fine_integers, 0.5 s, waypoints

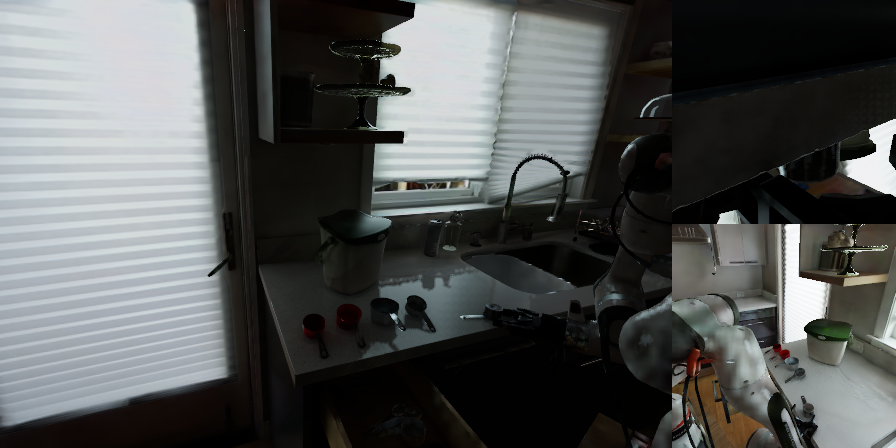R 427 -280 16, 95 30 -10, -29 95 11, 88. Camera 52 613 543, 76 -59 -29, -61 -80 3
42663,-27999,1647,-1617,16693,3147,8840

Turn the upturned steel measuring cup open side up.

43371,-29005,1923,-2343,16655,2086,8837
